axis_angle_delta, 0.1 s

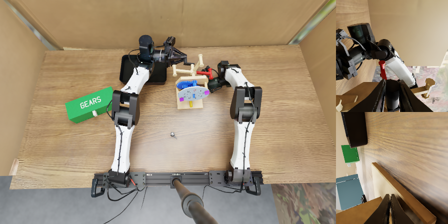R 470 -110 23, -4 87 -49, 3 -49 -87, 0. L 537 -40 216, -9 -100 0, -1 0 100, 17. Camera 33 34 893, 33 1 -94, -1 -100 -1

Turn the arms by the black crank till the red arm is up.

right position: -1.2 -0.3 -2.7; rotation: -0.84 0.46 0.28 5.3; gripper: 0.0
left position: -0.1 -0.3 -2.1; rotation: 0.22 0.79 -0.57 1.0; gripper: 1.2
